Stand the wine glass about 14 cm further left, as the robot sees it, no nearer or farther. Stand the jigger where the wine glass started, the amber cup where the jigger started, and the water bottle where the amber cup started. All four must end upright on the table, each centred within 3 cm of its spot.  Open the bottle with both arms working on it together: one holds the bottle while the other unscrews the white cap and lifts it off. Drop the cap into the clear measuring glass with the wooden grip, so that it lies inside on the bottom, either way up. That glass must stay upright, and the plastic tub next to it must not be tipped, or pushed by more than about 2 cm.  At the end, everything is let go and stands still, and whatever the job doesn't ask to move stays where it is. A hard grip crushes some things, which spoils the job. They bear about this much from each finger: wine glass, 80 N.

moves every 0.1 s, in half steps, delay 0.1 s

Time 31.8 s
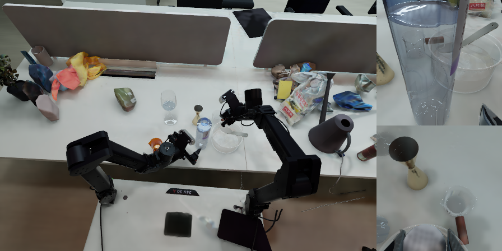C557 R546686385452571552575503566032 L508692355569530566569502428087

R526536541506528502490 L471500480491498511500
R513512525506516502490 L485508491494498506500
R507502514504508500490 L494504496
R502496508 L498504500
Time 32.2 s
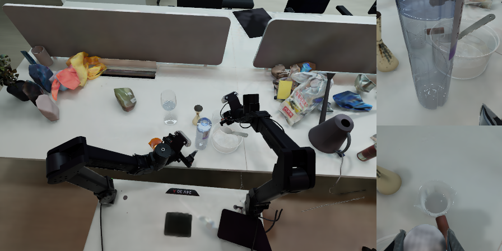C557 R550693390461571559584502554032 L504691352567536565569502428087

R502496508
R502494506
R500496506
R500496506
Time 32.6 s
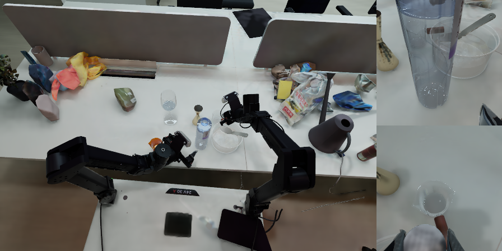C557 R551693390462571560585502553032 L503691352567536565569502428087

R500496504
hold
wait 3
R495510512
R487520525
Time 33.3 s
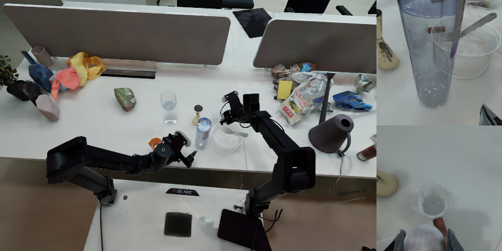C557 R551693392462570560585501552032 L503691352566536565570502428087

R476542543
R469554558
R473554550
R482544535
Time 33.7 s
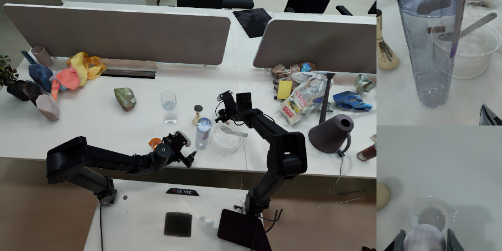C557 R546702399462571559585502553032 L503691352566536565570502428087

R489530521
R493522512
R496510504
R498506500
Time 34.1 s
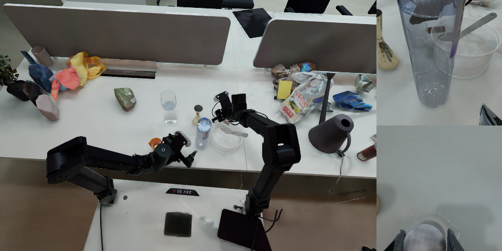C557 R544708403462570561585501552032 L503691352566536565570502428087

R500504498
R500504496
R500504496
R500504496
R500504498
hold
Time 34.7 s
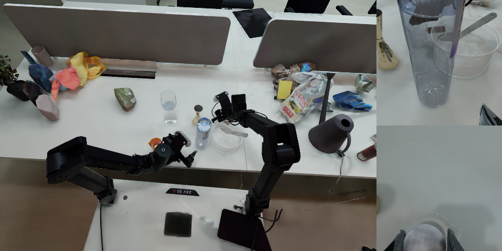C557 R544708403462570560585501552032 L503691352566536565570502428087

hold
R500502498500500500521
R500502498500500500521
R500500500500500500515
hold
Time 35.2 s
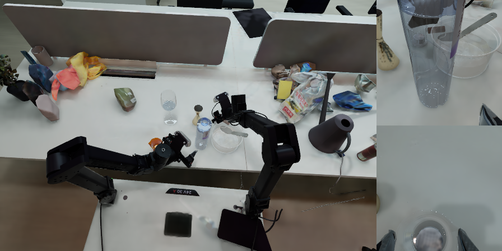C557 R544708403462570560585501552051 L503691352566536565570502428087

hold
hold
hold
R504488494
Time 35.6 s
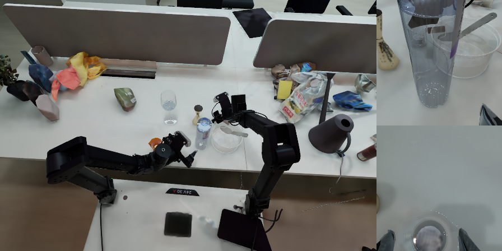C557 R544708403462570560585501552052 L503691352566536565570502428087

R507478488
R517454473500500500535
R524442461500498500535
R525436453498498500522
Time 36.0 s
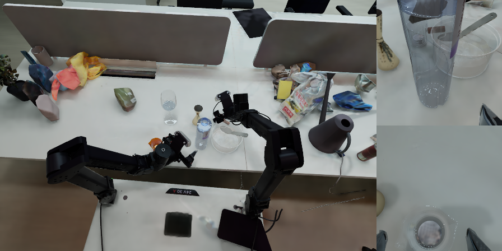C557 R546702401462569561586501552074 L503691352566536565570502428087

R523438449
R518454457
R510468469
R503486484
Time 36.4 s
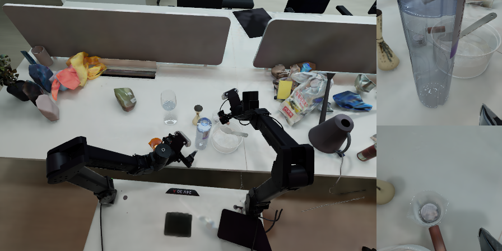C557 R551691393463570561586501551087 L503691352566536565570502428087

R499494490
R498496496
R498498496
R496496496
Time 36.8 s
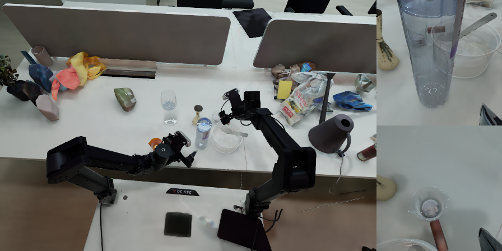C557 R551690392463570561586501552087 L503691352566536565570502428087

R496496496
R498498496
hold
hold
